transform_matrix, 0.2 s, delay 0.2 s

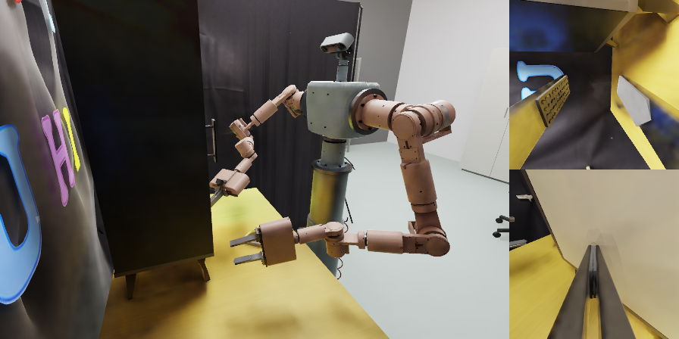R 572 10 247, 74 57 -35, 61 -79 1, 0. L 543 279 205, 97 -20 -17, -17 3 -99, 62. Camera 718 923 724, -32 -88 -34, -94 34 0
right matrix: 0.275 0.609 0.744 0.572 0.217 -0.793 0.569 0.010 0.937 0.005 -0.350 0.247; gripper: 0.000
left matrix: -0.200 -0.167 0.965 0.543 -0.980 0.030 -0.198 0.279 0.005 -0.985 -0.170 0.205; gripper: 0.062

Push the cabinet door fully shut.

right matrix: 0.276 0.609 0.744 0.573 0.217 -0.793 0.569 0.010 0.936 0.004 -0.351 0.245
left gripper: 0.060
